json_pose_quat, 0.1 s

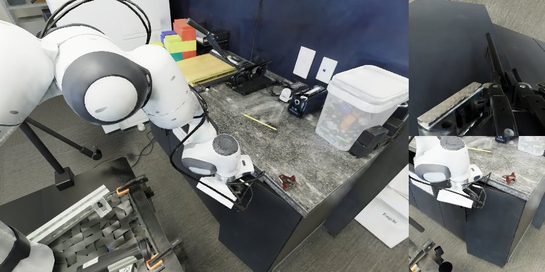R 634 12 240, 21 13 -97, -40 91 3, 13. Camera 291 -361 984, 39 63 -67, 85 -52 0
{"arm": {"position": [0.634, 0.012, 0.240], "rotation": [0.119, -0.203, 0.971, 0.042], "gripper": 0.013}}

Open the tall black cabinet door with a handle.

{"arm": {"position": [0.557, -0.042, 0.237], "rotation": [0.090, -0.351, 0.931, 0.035], "gripper": 0.000}}
